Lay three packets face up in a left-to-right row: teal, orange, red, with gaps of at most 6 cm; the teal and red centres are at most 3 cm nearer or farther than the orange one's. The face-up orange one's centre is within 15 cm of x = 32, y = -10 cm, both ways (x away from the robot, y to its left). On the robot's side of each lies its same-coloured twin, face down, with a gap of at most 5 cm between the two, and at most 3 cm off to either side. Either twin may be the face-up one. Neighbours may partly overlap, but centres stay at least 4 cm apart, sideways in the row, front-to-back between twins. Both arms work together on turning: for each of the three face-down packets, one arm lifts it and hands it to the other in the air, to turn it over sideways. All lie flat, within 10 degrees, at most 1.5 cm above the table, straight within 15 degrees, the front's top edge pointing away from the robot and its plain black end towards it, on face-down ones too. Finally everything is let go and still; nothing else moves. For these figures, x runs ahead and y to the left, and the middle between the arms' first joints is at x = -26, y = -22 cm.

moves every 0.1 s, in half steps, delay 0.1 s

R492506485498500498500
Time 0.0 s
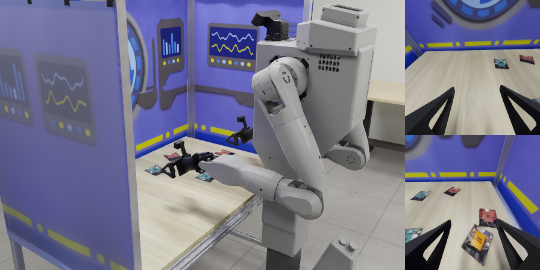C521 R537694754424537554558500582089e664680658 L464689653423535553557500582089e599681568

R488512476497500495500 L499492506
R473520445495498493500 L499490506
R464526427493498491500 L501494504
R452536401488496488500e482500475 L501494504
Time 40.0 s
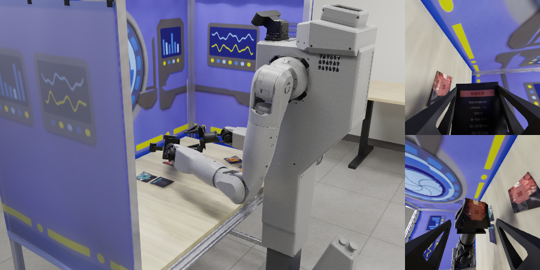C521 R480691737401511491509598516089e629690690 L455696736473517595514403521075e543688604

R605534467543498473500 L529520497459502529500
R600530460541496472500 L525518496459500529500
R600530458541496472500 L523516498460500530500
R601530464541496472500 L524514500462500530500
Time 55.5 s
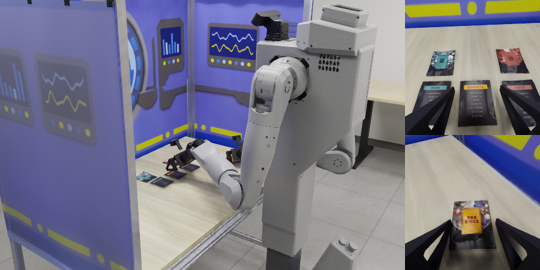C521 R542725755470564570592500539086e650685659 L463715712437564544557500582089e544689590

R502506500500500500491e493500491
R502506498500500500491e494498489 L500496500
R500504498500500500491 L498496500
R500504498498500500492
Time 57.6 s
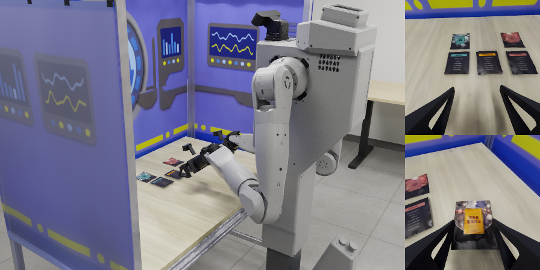C521 R515716746461566564585499553074e633688663 L482711684438565544557499582089e563686563

R397484474502484502500 L555498414
R375490469502482502500 L548500429
R361474468503480507500 L542502444
R360470466503480507500 L526502464
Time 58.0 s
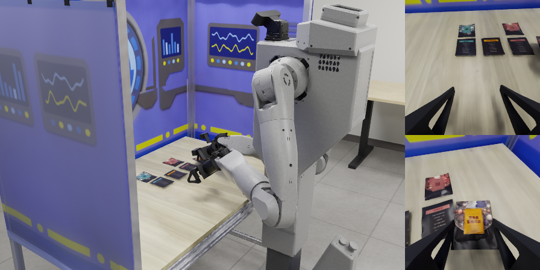C521 R497717740455566560579498562074e622689668 L492711669438565543557500582089e572680548

R366476467501480504500 L514498476
R368480467501482504500 L504496490e523496498
R366478465501482504500e410488554 Le523500506
R376482467501482504500e417484557
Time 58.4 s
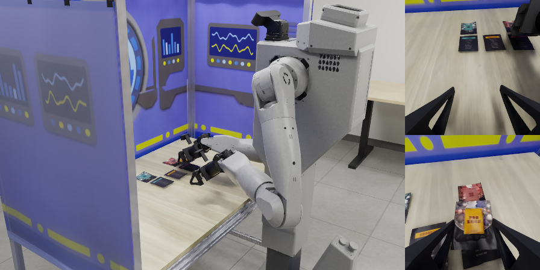C521 R475717733448566554571498571074e607689673 L494710665438565544558500582089e574677543

R383486474503482505500 L508504503
R409498489503488505500 L504504501
R426508494503492505500
R451514492502494502500e467488539
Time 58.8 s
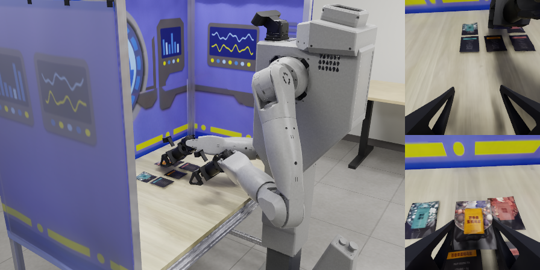C521 R453717725441566546561500579074e592685681 L493710665437565543557500582089e576677544

R465518490e479492539 Le513500506
R474506496503496505500 Le513502506
R486504510
R495504515
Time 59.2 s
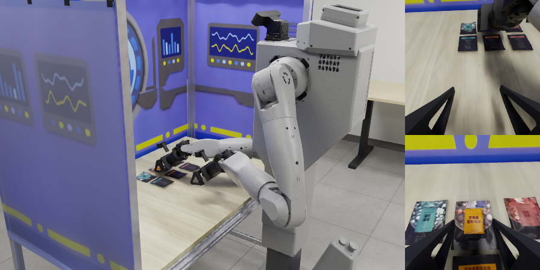C521 R446723721439566544559500581074e587684686 L495710666438565544557499582089e578677545

R495502507
R493500505e500498524
R495502505e499498528
R496498511
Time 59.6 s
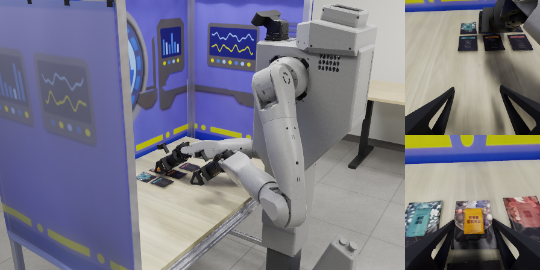C521 R445725722439565545560500580074e587684687 L494710666438565544557499582089e578678545

R496494510
R497494504
R497494506
R497494504
R499494506
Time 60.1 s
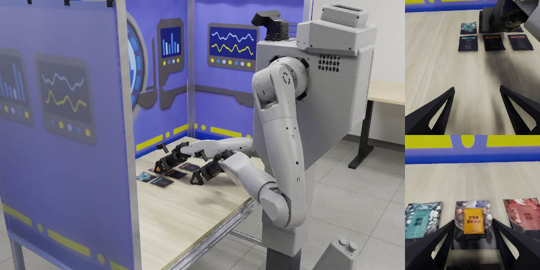C521 R445725723439565545559500581074e586683690 L494710665438565544557499582089e578678545

R499496504
R500496502
hold
hold
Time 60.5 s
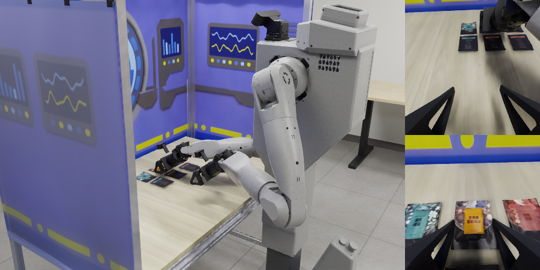C521 R445725723438565545559500581074e587683690 L494710665438565544557500582089e578678545

hold
R500500500500500500517
R500500500500500500516
R500500500500500500511
hold
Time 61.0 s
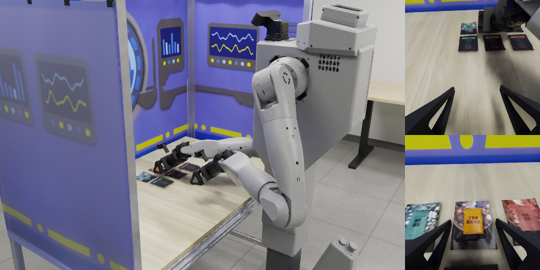C521 R445725724439564546559500580087e587683690 L494710665438565544557500582089e578678545

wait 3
R498484500
R500470500
R511448516
R523436532
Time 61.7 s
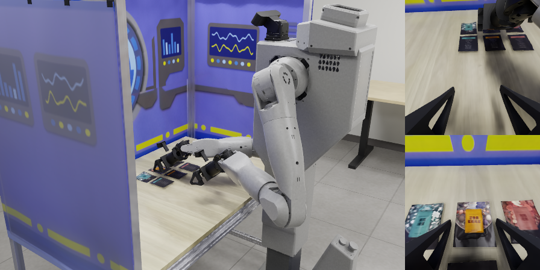C521 R445721723438565545558500581088e587684691 L494710665438565544557500582089e578678545

R548448575
R568470601
R582492613
R584502614
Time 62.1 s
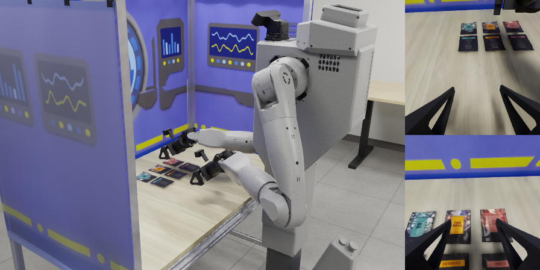C521 R453710737437564545559501581088e595685697 L494710665438565544557500582089e578678545

R579502607
R578498604
R571496597
R564498588
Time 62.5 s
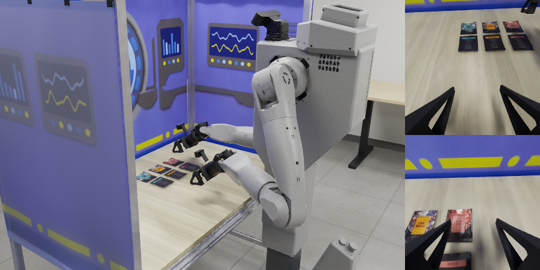C521 R468710758438564545559500581088e607686709 L494710665438565544557500582089e578678545

R548500563e546488554
R538500549e538488549
R525498535
R516498523
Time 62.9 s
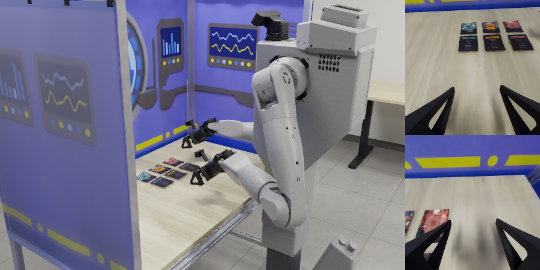C521 R478710772439565546560499580088e616684719 L494710665438565544557500582089e578678545

R503498505
Re504496511
R499500496e503498509
hold
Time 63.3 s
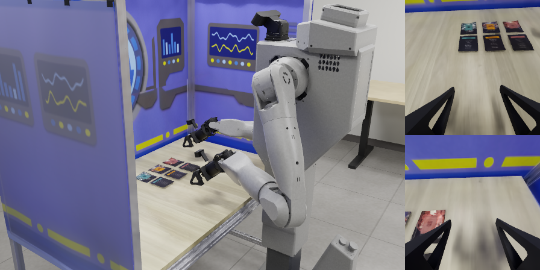C521 R479710773439565545559500581088e617683721 L494710665438565544557500582089e578678545

hold
hold
hold
hold
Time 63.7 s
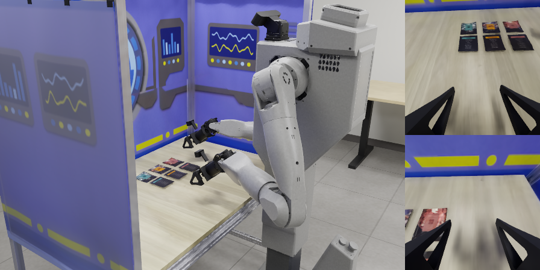C521 R479711772438565545559500581088e618683721 L494710665438565544557500582089e578678545

hold
hold
hold
hold
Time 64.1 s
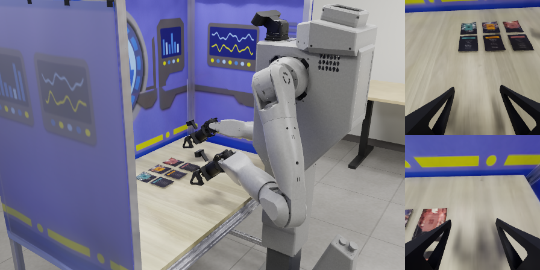C521 R479710772438565545559500581088e618683721 L494710665438565544557500582089e578678545

hold
hold
hold
hold
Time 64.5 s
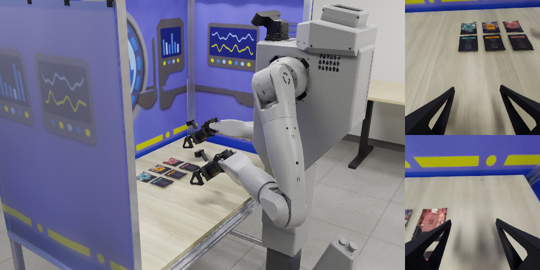C521 R479710772438565545559500581088e618683721 L494710665438565544557500582089e578678545

hold
hold
hold
hold
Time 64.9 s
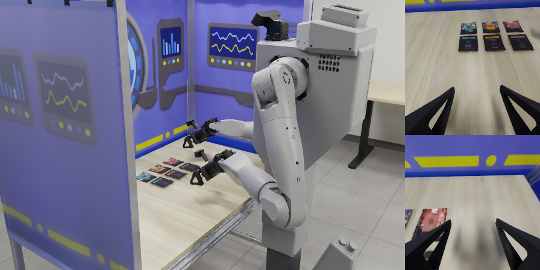C521 R479710772438565545559500581088e618683721 L494710665438565544557500582089e578678545

done
